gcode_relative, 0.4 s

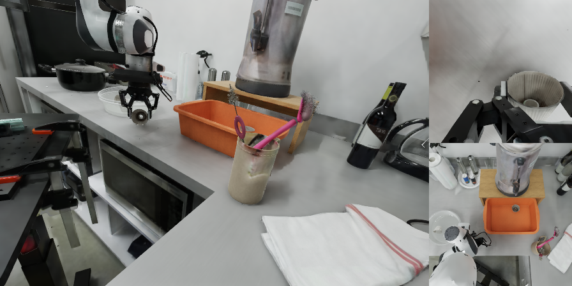R 383 224 43, -1 -2 -100, -96 26 0, 61. Camera 318 -512 299, 43 80 -42, 90 -41 14

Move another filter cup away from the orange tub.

G91 G1 X0.5 Y0.3 Z-0.5 A0.0 B0.0 C0.0 S20.6
